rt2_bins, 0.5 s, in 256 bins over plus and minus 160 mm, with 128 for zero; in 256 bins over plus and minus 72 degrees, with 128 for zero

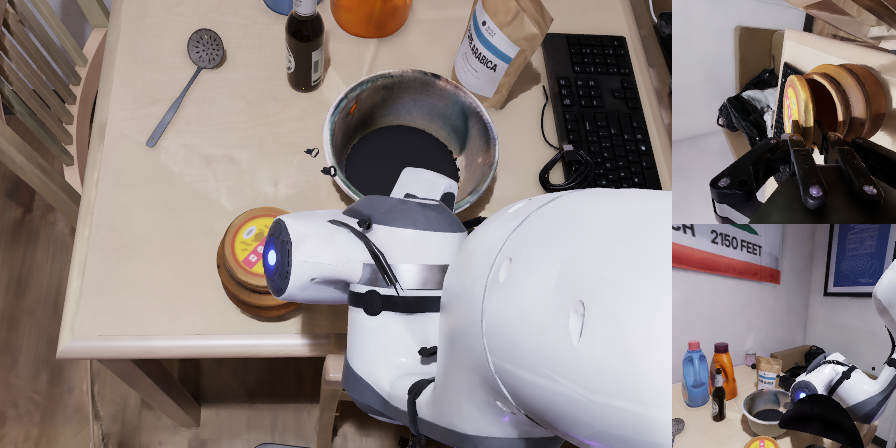R 415 -18 151, 29 -81 -51, -16 48 -86, 20. Camera 100 213 853, 43 -1 -90, 8 -100 4

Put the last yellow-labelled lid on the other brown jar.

0 128 128 126 127 128 128 152
